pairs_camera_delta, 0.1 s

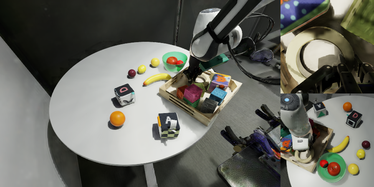R 282 -69 751, 8 69 72, -90 36 -24, 20. Camera 547, -9 -69 -72

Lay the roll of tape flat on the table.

position x=-7 y=-44 z=-57 rotation rx=-0.3 ry=+0.2 rz=-0.3 grip=-20
